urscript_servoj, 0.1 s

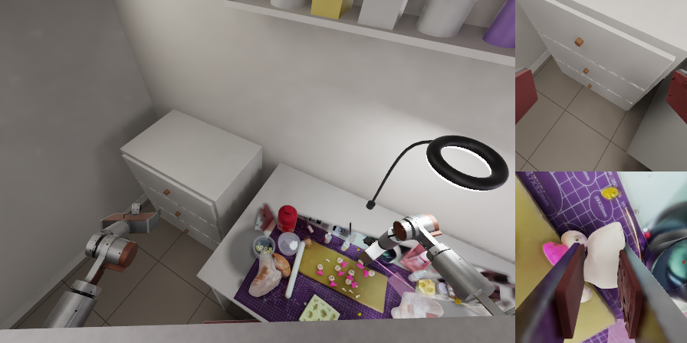R joints 120 -62 -126 -56 37 66 -20, 429 -459 66, 12 -4 -99, 51 -86 10, 18. L joints -81 -89 104 -100 15 46 -18, 549 416 236, 72 0 -69, -1 -100 -1, 84. Torso joints 336. Base. Camera 62 -2 1053, 64 -1 -77, -2 -100 -1
servoj([2.0877, -1.0796, -2.1925, -0.9721, 0.6425, 1.1546, -0.3499]) # right
rq_move(199) # right
servoj([-1.4149, -1.5524, 1.8124, -1.7401, 0.2610, 0.8045, -0.3205]) # left
rq_move(0) # left
set_torso([0.336])
set_base([0.000, 0.000, 0.0000])

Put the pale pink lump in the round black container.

servoj([2.1067, -1.0286, -2.1566, -0.8342, 0.7098, 1.0529, -0.4633]) # right
rq_move(255) # right
set_base([0.000, 0.000, 0.0004])
